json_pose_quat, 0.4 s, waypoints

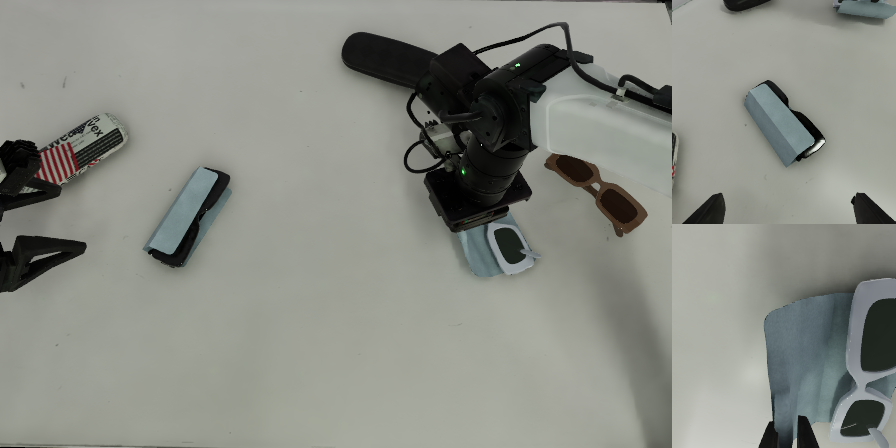R 329 -155 66, -1 5 -100, 36 -93 -5, 8. L 298 296 136, 41 -71 -58, -86 -50 1, 77. Camera 2 -2 712, 45 0 -89, 0 -100 0
{"right": {"position": [0.329, -0.155, 0.066], "rotation": [0.025, -0.983, -0.184, 0.003], "gripper": 0.008}, "left": {"position": [0.298, 0.296, 0.136], "rotation": [0.234, 0.772, -0.439, 0.396], "gripper": 0.077}}

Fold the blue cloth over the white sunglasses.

{"right": {"position": [0.339, -0.193, 0.073], "rotation": [0.123, -0.974, -0.190, 0.027], "gripper": 0.002}, "left": {"position": [0.298, 0.296, 0.137], "rotation": [0.233, 0.773, -0.439, 0.394]}}
